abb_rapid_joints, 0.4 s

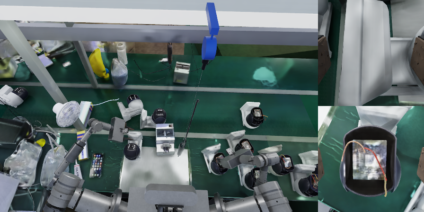R joints 93 -96 -64 -139 36 119 -14, 299 -349 240, 36 19 -91, 47 -88 0, 78. L joints 68 85 -81 -96 -63 76 63, 464 242 151, 12 -66 -74, -98 2 -18, 64. Camera -103 36 1376, 55 2 -83, 4 -100 1
T_ROB_R: MoveAbsJ [93.2,-96.4,-63.8,-139.3,36.3,118.5,-13.8], vmax, fine, tool0;
T_ROB_R: g_MoveTo 78.0;
T_ROB_L: MoveAbsJ [68.1,85.1,-80.7,-96.4,-63.1,76.3,62.5], vmax, fine, tool0;
T_ROB_L: g_MoveTo 63.8;

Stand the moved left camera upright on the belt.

T_ROB_L: MoveAbsJ [68.3,86.9,-79.4,-93.3,-62.0,73.7,64.9], vmax, fine, tool0;
T_ROB_L: g_MoveTo 23.9;
